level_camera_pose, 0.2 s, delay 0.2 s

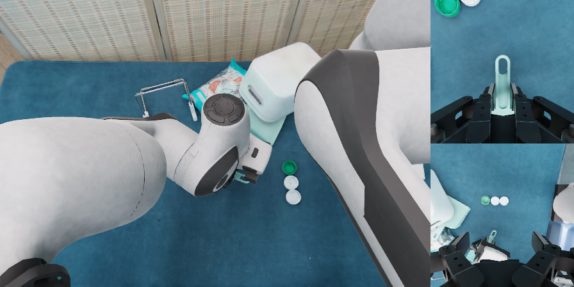R 189 490 202, 0 100 -5, 10 -5 -99, 85. L 33 777 227, 7 100 -4, -40 -1 -92, 20. Camera 858, -1 93 37, 100 1 0
R547623301500600495510495401085 L508694307507600496460499408020

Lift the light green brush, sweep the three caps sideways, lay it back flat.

L508701308502600499459500409000
